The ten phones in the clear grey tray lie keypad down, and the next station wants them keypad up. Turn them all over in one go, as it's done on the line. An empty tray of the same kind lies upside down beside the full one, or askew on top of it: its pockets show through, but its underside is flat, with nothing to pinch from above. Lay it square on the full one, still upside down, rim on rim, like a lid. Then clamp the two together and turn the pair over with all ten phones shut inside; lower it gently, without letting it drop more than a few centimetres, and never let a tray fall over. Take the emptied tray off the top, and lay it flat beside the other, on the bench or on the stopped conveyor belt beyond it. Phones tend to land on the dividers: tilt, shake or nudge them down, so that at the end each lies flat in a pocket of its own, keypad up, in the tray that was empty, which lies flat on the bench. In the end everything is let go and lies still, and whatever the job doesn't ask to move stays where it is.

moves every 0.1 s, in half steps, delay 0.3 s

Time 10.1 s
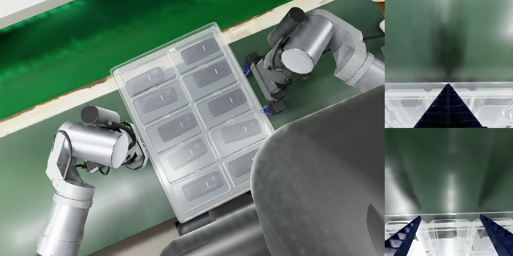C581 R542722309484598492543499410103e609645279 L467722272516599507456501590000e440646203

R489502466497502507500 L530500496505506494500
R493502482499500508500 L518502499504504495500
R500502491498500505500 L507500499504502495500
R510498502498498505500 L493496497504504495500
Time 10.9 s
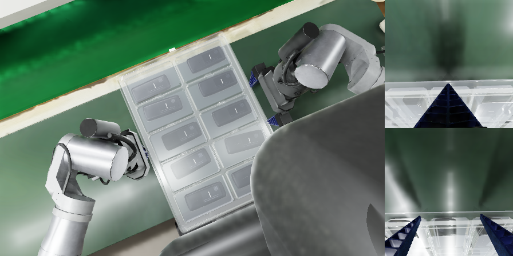C581 R546722302481598492542500409103e616644273 L468722267519598508461500592000e440646197

R524478504511470516500e536480483 L482478487519530497509
R525480498511470516492 L487478485519532497511
R522480495508468517492 L488478482518532495505
R524482491508468517491 L488480482518532495511e492478464
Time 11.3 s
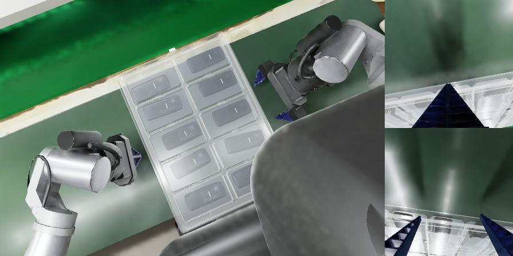C581 R550719304475596493555508417103e622641272 L464719265522597513475493596003e436641192

R524482491508468517495 L489482480519530496508e497480463
R524484486507470518493 L496482479520530494512
R524486486507470518495 L496482474518530493509
R525488478505470518493 L500484471519530491513
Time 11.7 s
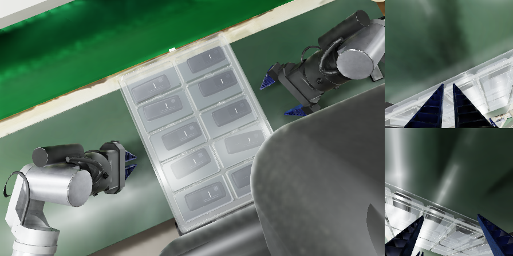C581 R554714303463592491573524436093e630635269 L462714261531593521502477597019e432635184

R523486477506472520495 L499488469519528491509
R524488471505474522492 L504490467520526489514
R525492468505474522494 L507490466520526489510
R524494460505474524491 L512492459523526488516
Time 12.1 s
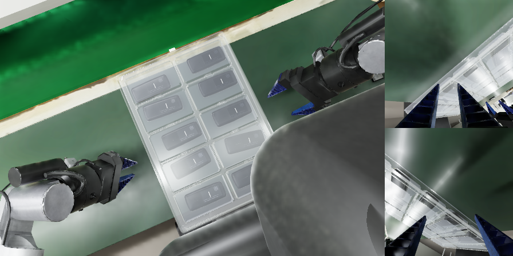C581 R558710299452586486582539457084e635631267 L463711256543587526523462590035e431630177

R524494456505476524494 L515492456525524489512
R524498447506480527492 L522498451524520486516
R522500442507480529494e502510446 L528498447526520485510
R521506433506484531500 L534504443526514485506
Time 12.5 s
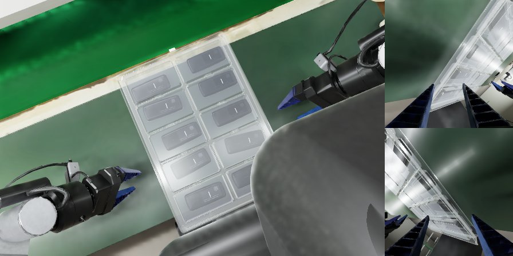C581 R561708293441579480581554475075e638629262 L465708250554579530536447577051e432628171

R517508431508490532500 L539508443527510484500
R515508452503496517500 L524508460516506489500
R511510455503498517500 L523512464517502492500
R508512442510496526500 L537512457526502490500
